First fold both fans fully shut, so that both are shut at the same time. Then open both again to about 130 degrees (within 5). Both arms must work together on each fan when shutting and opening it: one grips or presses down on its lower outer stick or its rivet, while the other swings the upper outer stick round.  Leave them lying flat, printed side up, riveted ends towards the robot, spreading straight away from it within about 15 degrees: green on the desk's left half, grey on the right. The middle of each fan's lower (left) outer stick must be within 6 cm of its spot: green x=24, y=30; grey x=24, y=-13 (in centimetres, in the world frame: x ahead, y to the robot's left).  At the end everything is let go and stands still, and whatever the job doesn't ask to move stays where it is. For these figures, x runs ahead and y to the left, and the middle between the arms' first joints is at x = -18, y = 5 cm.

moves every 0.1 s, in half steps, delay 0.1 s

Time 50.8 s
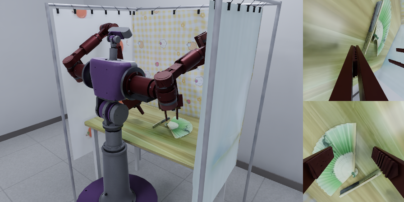C520 R535661601509597477404503474070e582542560 L486666641556580479576440473000e432515666

R499514493
R498514491500502500500
R499518493
R500522497
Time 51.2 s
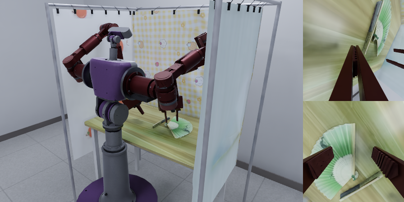C520 R535664599509597477403503476070e582543560 L486666641556580479576440473000e432515666

R500514497
hold
hold
hold
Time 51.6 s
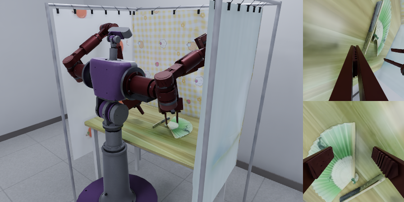C520 R535666599509597477403503476070e582544560 L486666641556580479576440473000e432515666

R499512498500500500495
R500526497500500500495
R502534493500500500491
R501538492500500500491
R501542492500500500491
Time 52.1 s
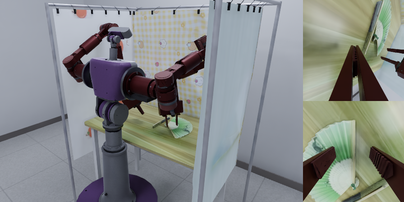C520 R536672598509597477403503476060e583547562 L486666641556580479576440473000e432515666

R499542493500500500491
R499532496499500498491
R500524497497500500491
R499514498498498501491
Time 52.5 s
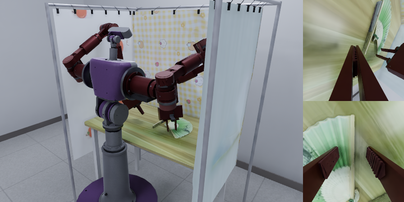C520 R536679597509597477403504476049e582551564 L486666641556580479576440473000e432515666

R499504498500500500491
R500500500500500500491
R500500500500500500491
R499500498500500500491
